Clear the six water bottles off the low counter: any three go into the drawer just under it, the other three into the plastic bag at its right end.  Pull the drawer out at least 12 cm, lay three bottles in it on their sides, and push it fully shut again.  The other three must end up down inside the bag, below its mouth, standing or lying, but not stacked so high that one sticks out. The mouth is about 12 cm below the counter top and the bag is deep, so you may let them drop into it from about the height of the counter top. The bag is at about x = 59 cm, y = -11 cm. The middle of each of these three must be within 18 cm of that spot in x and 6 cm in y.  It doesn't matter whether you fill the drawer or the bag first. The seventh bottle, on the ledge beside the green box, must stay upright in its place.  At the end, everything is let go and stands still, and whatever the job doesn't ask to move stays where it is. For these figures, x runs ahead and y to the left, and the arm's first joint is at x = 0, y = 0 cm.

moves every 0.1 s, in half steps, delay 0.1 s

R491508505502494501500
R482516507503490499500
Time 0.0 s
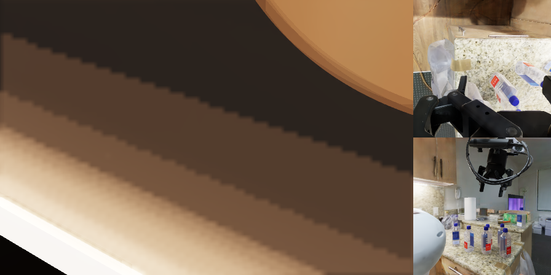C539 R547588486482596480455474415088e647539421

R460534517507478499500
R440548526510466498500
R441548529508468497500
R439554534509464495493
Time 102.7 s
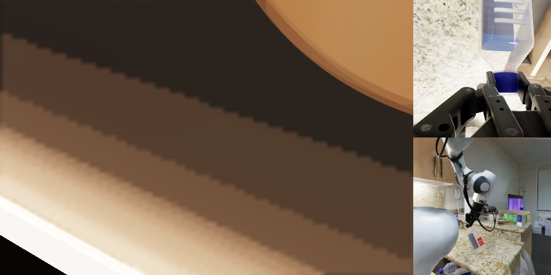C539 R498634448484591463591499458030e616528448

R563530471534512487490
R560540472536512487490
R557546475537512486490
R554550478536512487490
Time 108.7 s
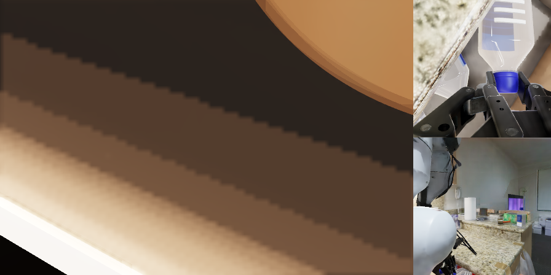C539 R527697437508592538599488508030e572534435

R508522508503472488490
R508522508503474488490
R508522508503474488490
R507522503501480492490
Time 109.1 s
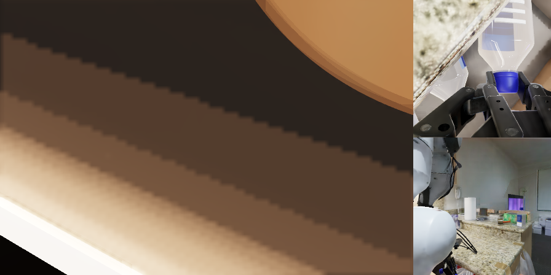C539 R527698439506591542597485520030e570535435

R507520499499486493490
R509518495499492493490
R508516492498494495490
R508516492498496495490
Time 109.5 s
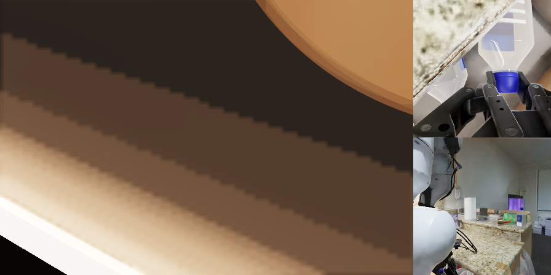C539 R527698440505590543596484523030e569536435

R508516492496496494490
R507514494496496494490
R504512495
R502508495
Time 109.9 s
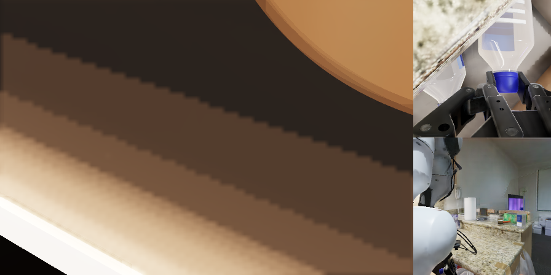C539 R528700440506590544595481526030e568536435

R501504494
R499500493
R500498496
R502498496
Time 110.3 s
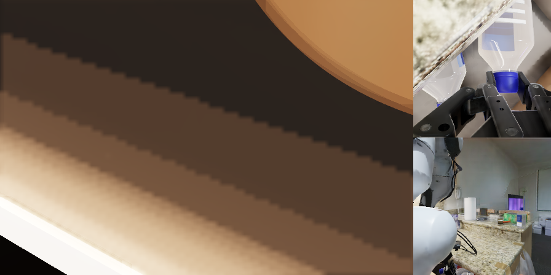C539 R528700439506590543595481526030e567537435

hold
hold
hold
hold
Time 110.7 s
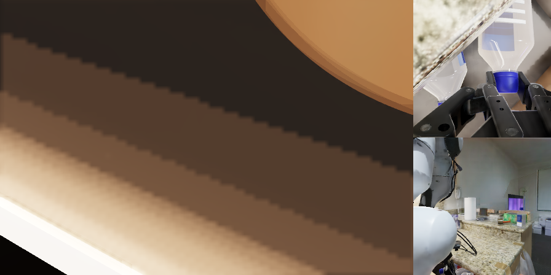C539 R528700439507591542595481526030e567537435

hold
hold
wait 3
R502498501502500501514
R502498501502500501508
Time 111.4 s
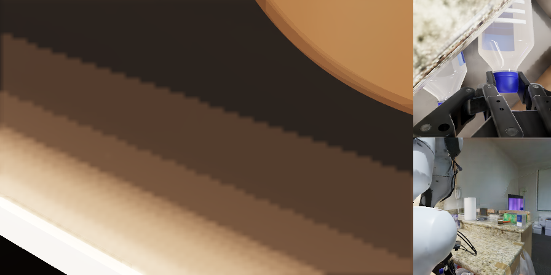C539 R528700439507591542595481526030e567537435

R502498501502500501508
hold
hold
hold
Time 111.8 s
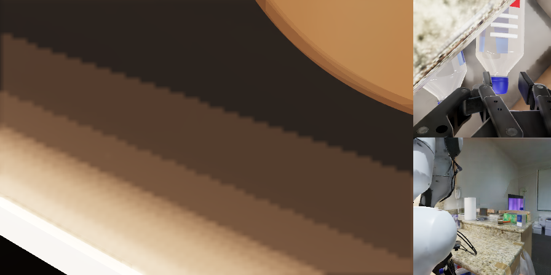C539 R528700439507591542595481526038e567537435

hold
hold
R499496502
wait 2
R501488503
R501480503
R500454500499502502500
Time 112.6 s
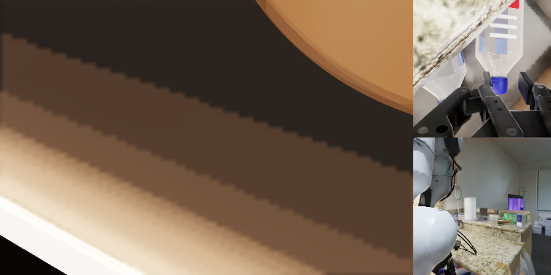C539 R528699439506590542595482526038e570536435

R501432498
R499426488498510505500
R499426482498518510500
R499440473497528516500
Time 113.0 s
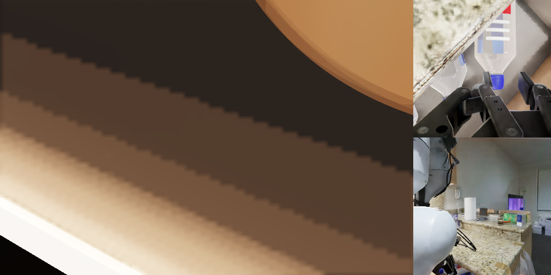C539 R527691437506591541597485519038e578532434

R498454464496536518500
R497464457497542523500
R497470453496546524500
R497474453496548524500
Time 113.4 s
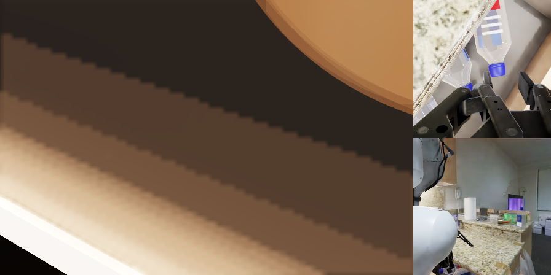C539 R526685431503592538600496500038e587529432

R495474452496548524500
R494472454496550524500
R493474456497546523500
R495478467497536516500
